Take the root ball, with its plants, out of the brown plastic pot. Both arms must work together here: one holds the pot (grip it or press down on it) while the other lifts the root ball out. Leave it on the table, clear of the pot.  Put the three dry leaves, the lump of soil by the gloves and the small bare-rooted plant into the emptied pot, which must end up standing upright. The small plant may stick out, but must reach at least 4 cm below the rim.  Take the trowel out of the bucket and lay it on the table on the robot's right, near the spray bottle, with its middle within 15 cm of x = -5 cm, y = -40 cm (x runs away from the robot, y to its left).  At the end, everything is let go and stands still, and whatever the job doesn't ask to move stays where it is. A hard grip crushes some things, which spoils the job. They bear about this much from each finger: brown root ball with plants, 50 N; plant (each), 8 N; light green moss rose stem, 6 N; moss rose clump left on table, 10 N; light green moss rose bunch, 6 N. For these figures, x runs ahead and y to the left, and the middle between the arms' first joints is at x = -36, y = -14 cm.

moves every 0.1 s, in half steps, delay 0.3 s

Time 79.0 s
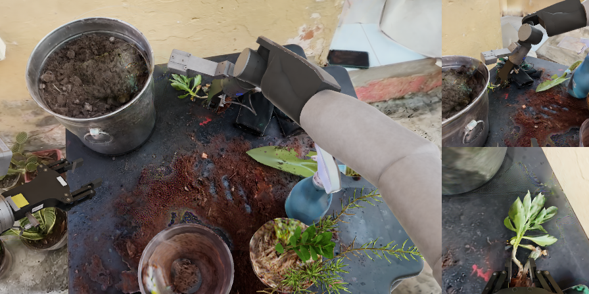C563 R490714388462587532530479593024e556625304 L442668319563547562570500428048e404626197

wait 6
R500500500500500500495
R500500500500500500495
hold
hold
hold
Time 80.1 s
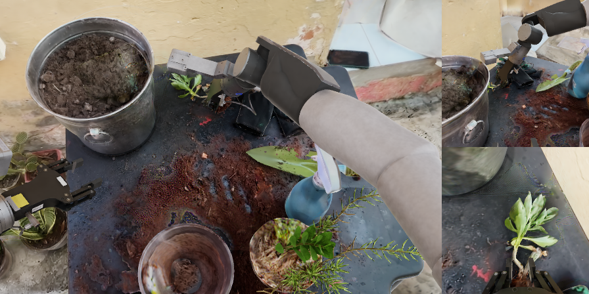C563 R490714388462587532530479593020e556625304 L442668319563547562570500428048e404626197

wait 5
R500500500500500500495
R500500500500500500495
hold
hold
hold
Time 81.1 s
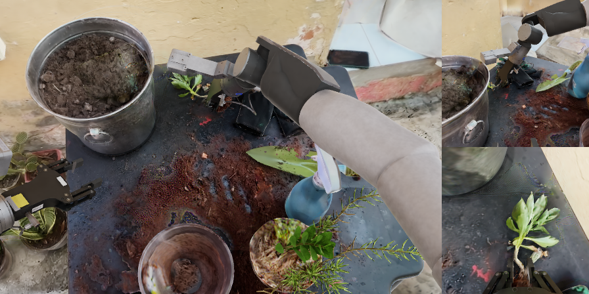C563 R490714388462587532530479593018e556625304 L442668319563547562570500428048e404626197

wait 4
R500490498500500500495
R502478498500498500508
R512458492493490503500
R521444485489482506500
R532436467484472507500
R534436443480464511500
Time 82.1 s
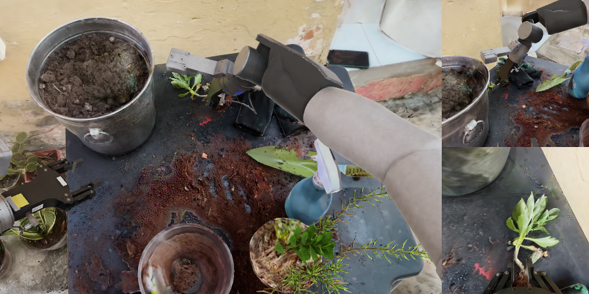C563 R490711386461587530528480594017e560624305 L442668319563547562570500428048e404626197

R529438418478460510500
R523440403480460511500
R509446390480458511500
R504450385478458510500e539496497
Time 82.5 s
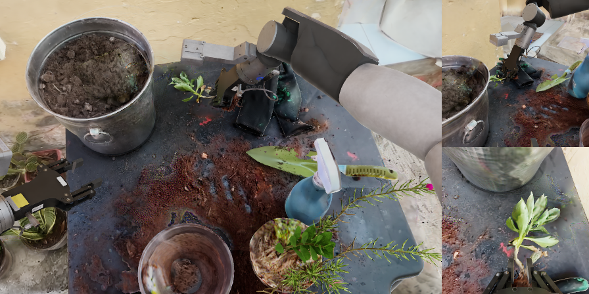C563 R494699376451587508507495600017e572617309 L442668319563547562570500428048e404626197

R490456383476458508500e517502497
R480460383476458510500
R476466380478456510500
R472464379478456510500
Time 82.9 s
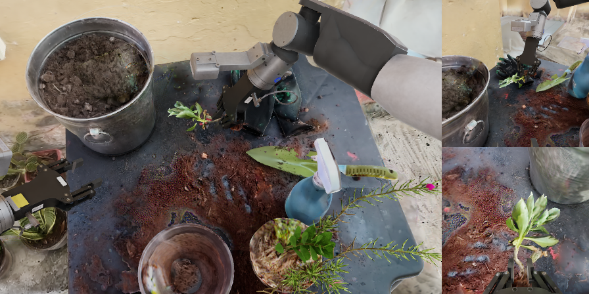C563 R496688353448583479476510597017e583613310 L442668319563547562570500428048e404626197

R470464379478458510500
R471464377478458510500
R479464378482458509500
R489466386489460506500
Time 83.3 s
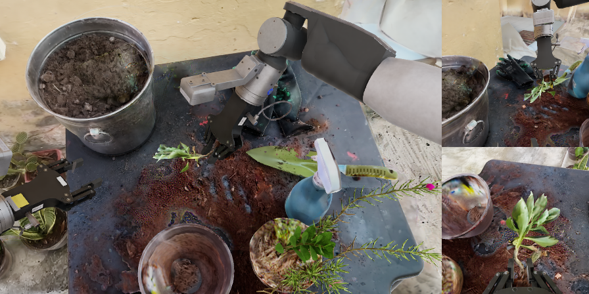C563 R492681328453573450447522582017e580612310 L442668319563547562570500428048e404626197

R494468383492462511500
R497472380494464513500
R499494392493472515500
R500512407495478515500
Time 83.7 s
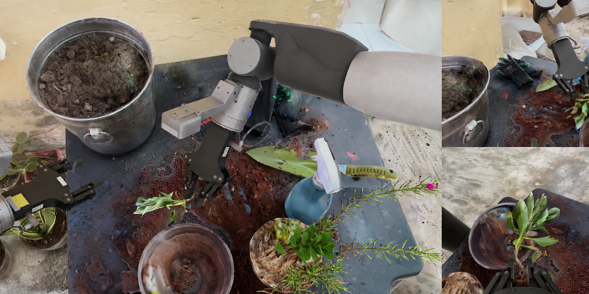C563 R487672301467561428422526558017e574603311 L442668319563547562570500428048e404626197

R507540426496484513500
R508556441498488512500
R507550463499494508500e492518499
R506534475e490506500
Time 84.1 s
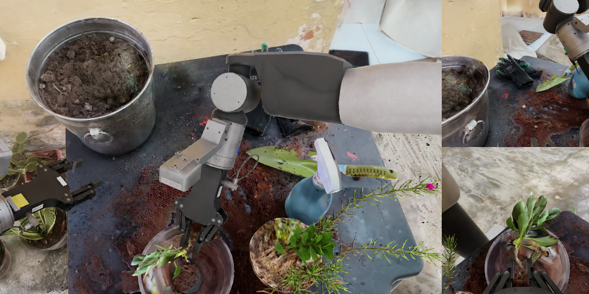C563 R487673284473556422412519544017e573603311 L442668319563547562570500428048e404626197

R504516489
R501504496
hold
hold
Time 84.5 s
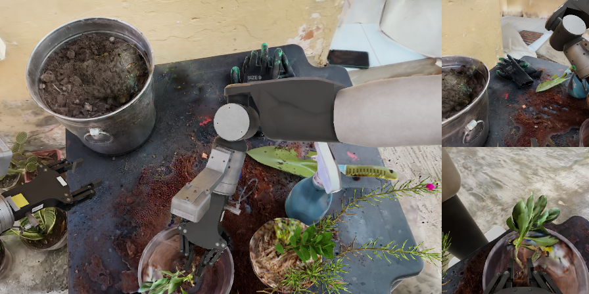C563 R488682277474555421410515540017e572606311 L442668319563547562570500428048e404626197

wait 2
R500510498
R500522498
R502540498
R503550496498498500500
R503548496
